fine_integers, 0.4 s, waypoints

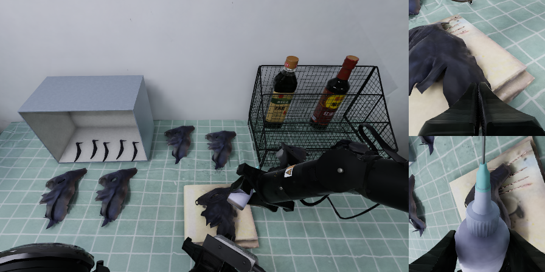R 267 -56 126, 29 52 -80, -27 -76 -59, 43. L 197 -21 35, 73 -46 -51, -53 -85 1, 0. Camera 26 38 561, 69 -2 -72, -2 -100 1
26692,-5557,12591,-24817,4620,-2637,4274,19721,-2066,3523,24079,-6870,13762,0

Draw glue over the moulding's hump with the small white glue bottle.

26899,-2088,14037,-19560,11719,5224,3708,19720,-2067,3529,24078,-6869,13762,0
